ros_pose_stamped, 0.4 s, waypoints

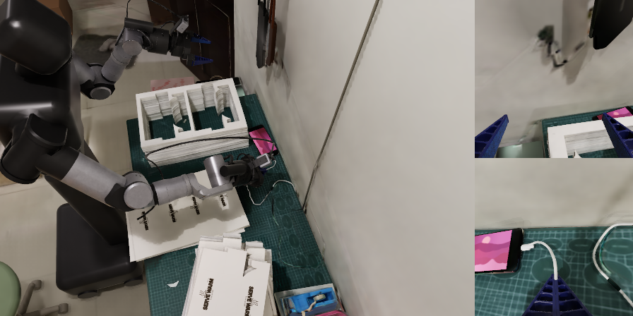R 644 -206 53, 74 30 -60, 17 -95 -26, 2. L 537 212 310, 95 -16 -27, -16 -99 1, 103. Camera 366 -827 1201, 14 52 -84, 96 -26 0
right_pose: {position: {x: 0.6440, y: -0.2061, z: 0.0529}, orientation: {x: -0.895, y: -0.020, z: -0.417, w: 0.157}}
right_gripper: {position: 0.0022}
left_pose: {position: {x: 0.5371, y: 0.2123, z: 0.3102}, orientation: {x: 0.794, y: -0.060, z: 0.603, w: 0.054}}
left_gripper: {position: 0.1034}

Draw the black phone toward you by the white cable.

right_pose: {position: {x: 0.6421, y: -0.2406, z: 0.0539}, orientation: {x: -0.889, y: -0.132, z: -0.431, w: 0.081}}
right_gripper: {position: 0.0000}
